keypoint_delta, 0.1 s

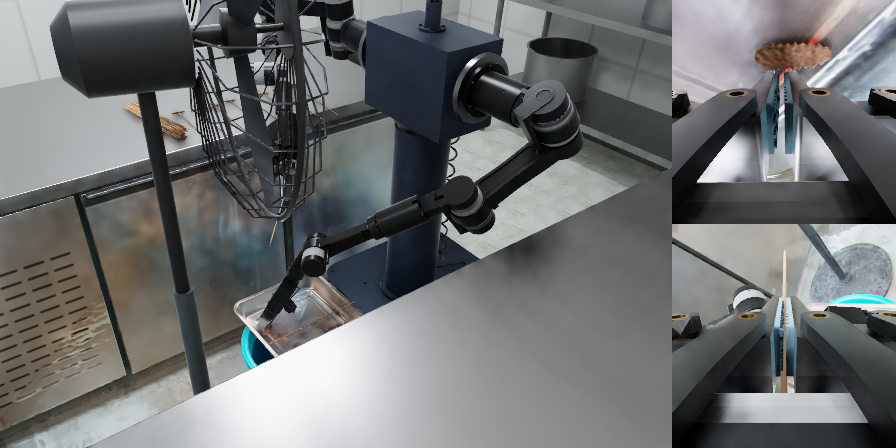R -126 781 1276, 5 61 -79, -66 61 44, 1. L -205 1173 1222, -46 88 11, -28 -3 -96, 3. Camera 1522, 0 56 83, 100 0 0

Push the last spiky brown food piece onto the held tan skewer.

R500500500497503502503497498 L504500501498500499502500507
